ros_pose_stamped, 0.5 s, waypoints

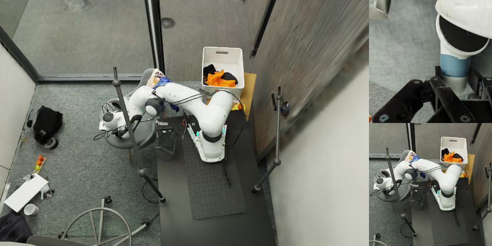R 649 -220 -139, 8 -10 -99, -63 77 -13, 35. Camera 224 604 1586, -4 -45 -89, -100 10 0
pose: {position: {x: 0.6492, y: -0.2202, z: -0.1393}, orientation: {x: -0.336, y: 0.940, z: -0.060, w: 0.019}}
gripper: {position: 0.0352}

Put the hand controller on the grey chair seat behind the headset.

pose: {position: {x: 0.6523, y: -0.2179, z: -0.1493}, orientation: {x: -0.333, y: 0.941, z: -0.054, w: 0.031}}
gripper: {position: 0.0655}
